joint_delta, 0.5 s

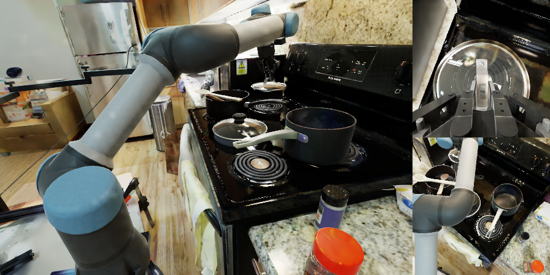R joints -144 -37 30 -99 -94 15, 657 616 213, 25 10 -96, 35 -94 0, 16. Camera 181 -315 404, 13 89 -44, 98 -18 -8

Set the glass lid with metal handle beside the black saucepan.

R499515606379500500484
